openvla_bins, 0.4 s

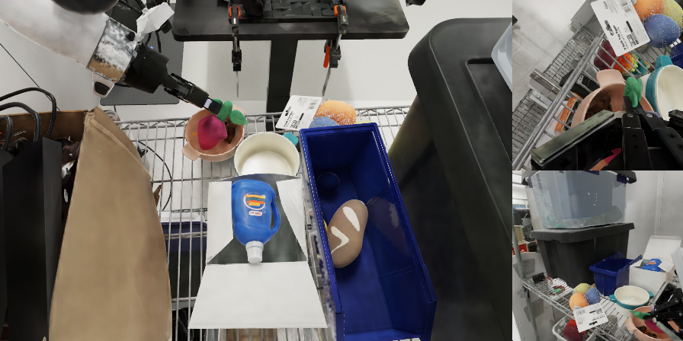R -82 -125 603, 76 34 55, 44 35 -83, 1. Camera 571, 1 -45 -89

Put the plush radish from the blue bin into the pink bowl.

128 128 128 128 128 128 120
